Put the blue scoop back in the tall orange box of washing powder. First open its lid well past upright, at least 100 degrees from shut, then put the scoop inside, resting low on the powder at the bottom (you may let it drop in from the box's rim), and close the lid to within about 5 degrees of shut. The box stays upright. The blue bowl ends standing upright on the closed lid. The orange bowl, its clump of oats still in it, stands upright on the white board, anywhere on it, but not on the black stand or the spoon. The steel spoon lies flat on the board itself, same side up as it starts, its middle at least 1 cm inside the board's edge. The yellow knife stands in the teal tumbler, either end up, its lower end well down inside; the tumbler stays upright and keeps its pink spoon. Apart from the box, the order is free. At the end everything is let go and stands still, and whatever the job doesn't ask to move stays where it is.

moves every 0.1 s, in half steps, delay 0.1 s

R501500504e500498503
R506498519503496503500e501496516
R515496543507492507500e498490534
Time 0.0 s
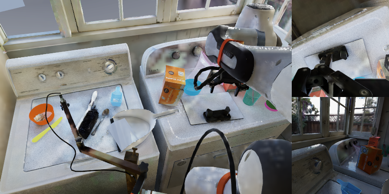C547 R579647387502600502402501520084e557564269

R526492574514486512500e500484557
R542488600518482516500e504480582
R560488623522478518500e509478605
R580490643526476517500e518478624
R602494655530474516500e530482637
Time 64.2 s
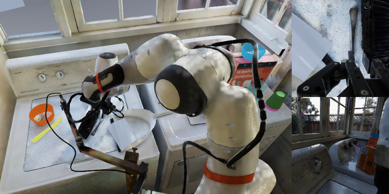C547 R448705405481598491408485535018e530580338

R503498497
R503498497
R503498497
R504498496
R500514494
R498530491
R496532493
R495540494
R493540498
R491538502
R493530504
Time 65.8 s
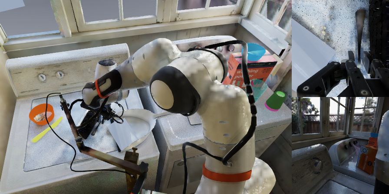C547 R447714403482598489407487535018e528583340

R490522507
R491518508504500502482
R491514508504500502482
R492510510504500502485
R494508508504500502494
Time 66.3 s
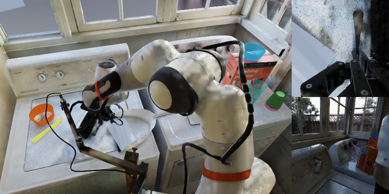C547 R447716402482598489407486535006e527584341

R494508508504502502494
R495508507504500502494
R497508506
R500508503
R501508501
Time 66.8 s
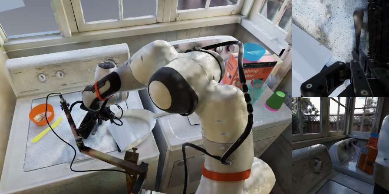C547 R446716403480598491408485535006e527584341

R503508500
R503508500
R501508499
R501508499
R501508499
R501508499
R501508499
R504484499
R504460499
R525422504
R546384507
R580356511499496499494
R576376504
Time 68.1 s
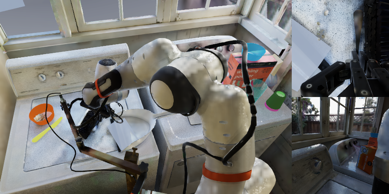C547 R447710406480598492408484535006e529582339

R595376498
R605380491
R617374489
R625362489494498500494
R596392481
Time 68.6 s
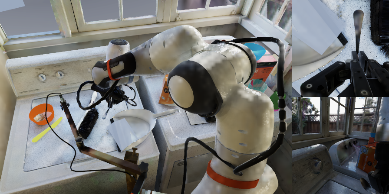C547 R462691412481598492407485533006e538573332

R595390479496498501494
R596390478
R608378483494496503494
R624374488496496504494
R634374490496496504494
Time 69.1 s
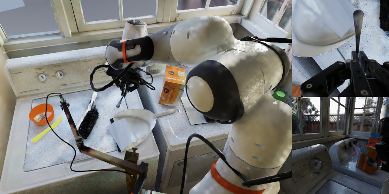C547 R482672416482598492406486532006e547567322

R624396488
R610418484
R596436481
R568454477
R568466477
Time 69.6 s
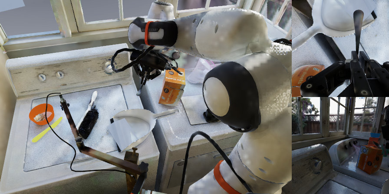C547 R504659419482598491406486531006e554564315

R576472477
R590476478
R575476476
R579482474
R578486473
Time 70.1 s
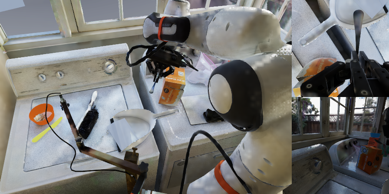C547 R518659421482598491406486531006e556563314

R589492473
R574490471
R578492473
R578494473
R588496475
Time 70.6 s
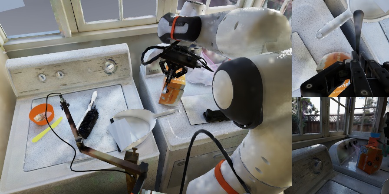C547 R531661422481598491406485531006e558563314

R572492475
R573492477
R568494477
R566494478
R561496478
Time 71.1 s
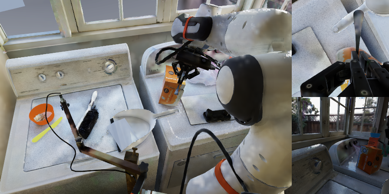C547 R546664423480598491406484531006e560563314

R549494480
R539494481
R532492482
R529492482
R528492483
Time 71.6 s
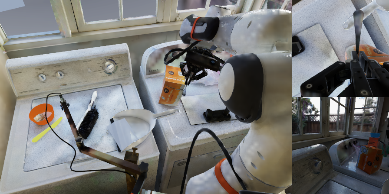C547 R553665423480598491406484531006e562563314

R528490483
R526490484
R526490484
R521488484
R515486484
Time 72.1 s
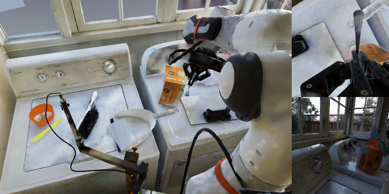C547 R557666423480598491406484531006e562563315

R511486485
R508484485
R505484485
R502484487
R499486490
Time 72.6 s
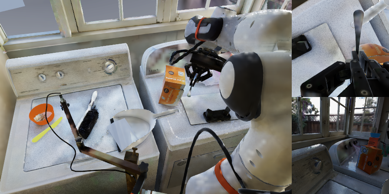C547 R558665421481598489406485531006e562563315

R497490494
R497496497
hold
R499504499
R500504500
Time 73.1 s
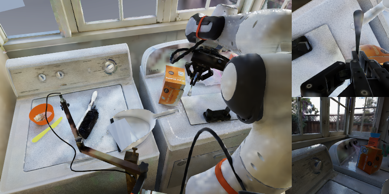C547 R558663421481598490406485531006e562563313

R500504500
R500504500
R500504500
R500504500
R500504500
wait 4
R508522506501494499494
R515542508501486499494
R523568514501476499494
R530588519503470500494
R533592522501468501494
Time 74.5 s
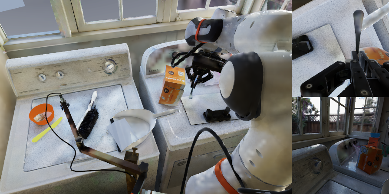C547 R560671421482598487404485523006e562564317

R536594524501466501494
R537592526503464500494
R538592527503464500494
R528564526503474500494
R528564526503472500494
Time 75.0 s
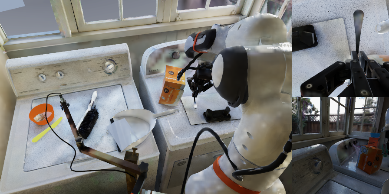C547 R565688422484597483401485504006e562568327

R530566530503470500494
R531568531506468500494
R530574530504474499494
R525576528503480500494
R517554525503486500494
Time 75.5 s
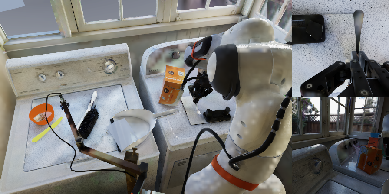C547 R569699423486597482402484489006e563571335

R511550525503492500494
R506542524503496500494
R503540524
R502530523
R500526521
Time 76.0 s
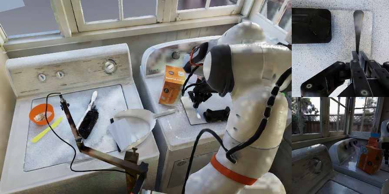C547 R571709424488597480402485486006e563575341

R500524521504498502494
R500522521506498503494
R500522521506498503494
R499516520506498503494
R498514518
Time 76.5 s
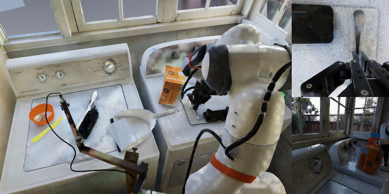C547 R571713424489597480402486485006e563577343

R498512518
R498512518
R498512518
R498510518504500504524
R496508517504500504524
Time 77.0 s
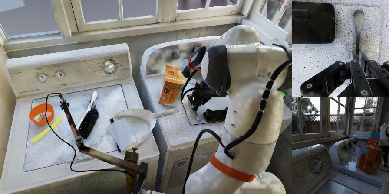C547 R571715424489597480402486485007e563578344

R498504518504500504523
R496504520506500503514
R496502520506500503505
R496502520
R495502515
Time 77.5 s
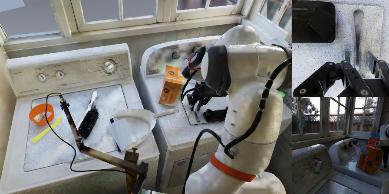C547 R571716425489598481402486484030e563578344

R497502511
R498502507
hold
hold
hold
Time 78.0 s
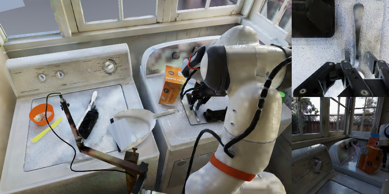C547 R571716426488598482402485484030e563578344

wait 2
R504476502503504500500
R505452506503506500500
R503408497507512499506
R497370484510516499506
R485342460511520501500
R477328432511522501500
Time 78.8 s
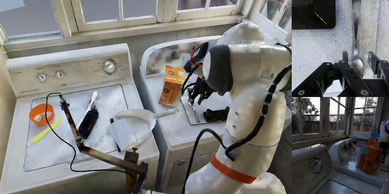C547 R572704431487599489402485488036e563574338

R478374428507516499500
R474378418506516497500
R475380412504516496500
R473370411506518495500
R475358407507520493500
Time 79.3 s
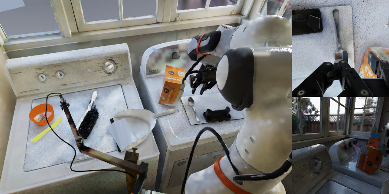C547 R567679424484599498401484497036e563564317

R479372411507518493500
R483394418506516495500
R491438433503510494500
R497474449499506493500
R499498460496504493500
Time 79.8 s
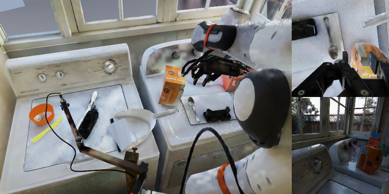C547 R564660416484599505401483503036e563561299

R502508469493504493500
R501508472495502494500
R503506476495502494500
R501502477496502496500
R501498483
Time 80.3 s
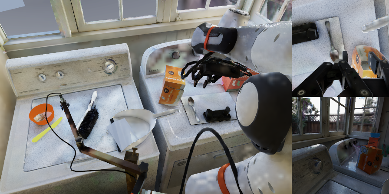C547 R564661413486599504401486505036e564561296

R501496489
R500496494
hold
hold
hold
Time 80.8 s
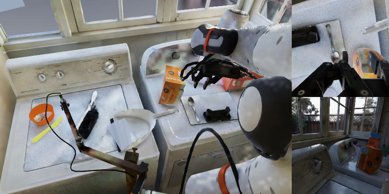C547 R564660412486599503401486505036e564561295

R503502503
hold
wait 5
R497500506e500500506
R488498511500500497500e500500508
R474494518499502496500e498500515
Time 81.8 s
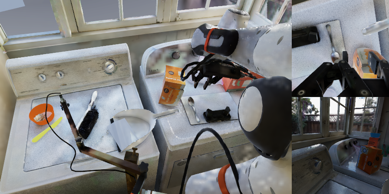C547 R564660412486599503401486505036e564561295

R458490528497504494500e497500524
R439484539499508493500e497502535
R422480548498510491500e494502544
R407476555498512489500e489502553
R391472558496514487500e483504561
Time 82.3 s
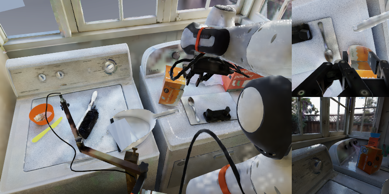C547 R552658416490599504401490508036e563561298

R374470560498516486500e477506567
R358468558499518484500e468508569
R341466554502520485500e460510569
R328464548507522483500e450512567
R314462539509522483500e440514565
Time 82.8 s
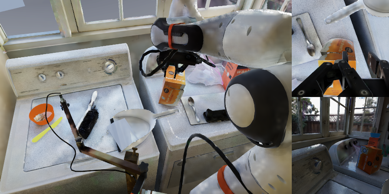C547 R527652423498600505401497517036e559561306

R300462527512522484500e433518560
R291460513515524487500e425520554
R283460499518524490500e417522548
R278460484520524490500e409526539
R276458470523524493500e402528529
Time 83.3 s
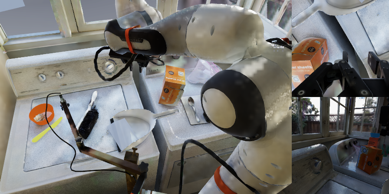C547 R485644422508598516405503531036e547564313

R274456456526524496500e397530517
R281456442528524499500e399532508
R294456433528524501500e401532498
R306458425528524504500e406534491
R320458417528522507500e410534484
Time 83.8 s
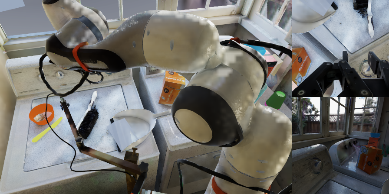C547 R444636407510594532410496542036e533568312

R333460414526520508500e416532479
R350464412524516511500e423532475
R367468415522514512500e432530472
R388472423519514512500e442528474
R410476436515512511500e450526478
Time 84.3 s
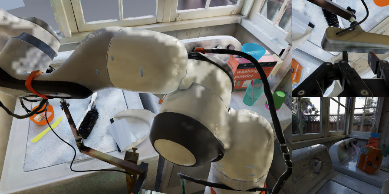C547 R416629388506589545415481548036e522571307

R432482451512510508500e458522484
R453488472507508505500e468518491
R474494492504506502500e476514497
R486498502
R491500508
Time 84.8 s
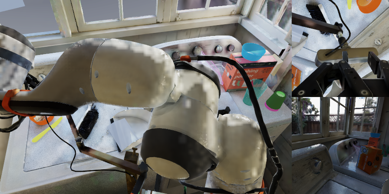C547 R407627380504587549417476550036e517573304

R494502505
R493502504
R493504501
R493504501
R493504501
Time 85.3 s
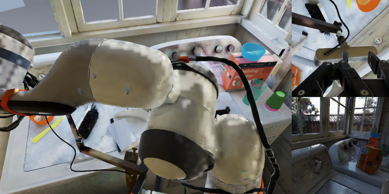C547 R407627381505587550417476551036e516574304

R496502501
hold
hold
hold
R490522507e491506505
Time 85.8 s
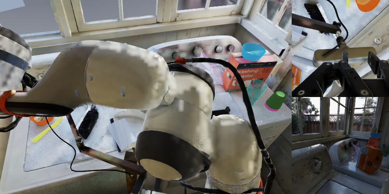C547 R406627381506586550418476551036e514576305

R458578525e457534515
R420658548500498500500e415574528
R389740574e380618543
R405704562e397604539
R412726566e399624546
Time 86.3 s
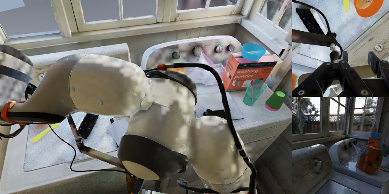C547 R399647388507586551417477551036e506583308

R423710558497500506500e415624547
R437670543497498508500e436604539
R453608529497498508500e460572528
R467548511497498508500
R473504497495498507500
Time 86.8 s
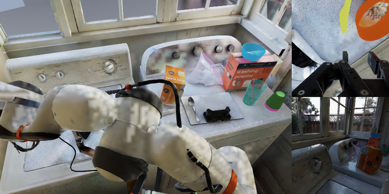C547 R390684399509585551417478551036e492602314

R478486490494498508500
R485486489495498507500
R491496490494498505500
R496500493494498503500
R497500494
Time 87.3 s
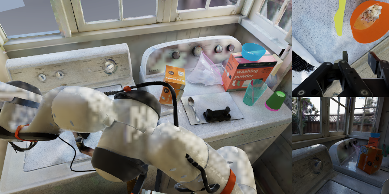C547 R388682398506586551418476551036e491603315

hold
hold
hold
hold
hold
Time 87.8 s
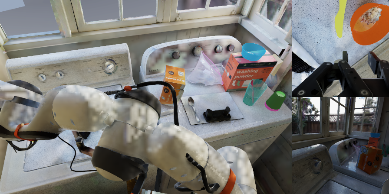C547 R387682398505587549417476551036e491603315

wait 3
R503502500
R499520501
R494540505500498500500
R487568512499496499500
R481590517500494497500
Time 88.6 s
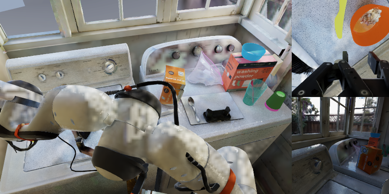C547 R387684398505587549417476550036e491604316

R481582520
R479580527
R479572530
R480558529
R480552529
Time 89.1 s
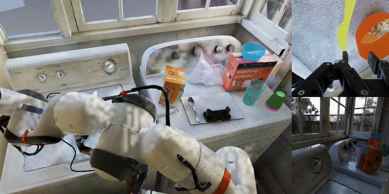C547 R387699401505588548416478549036e489611318

R482546527
R482540525
R483534520
R484530518
R484528515
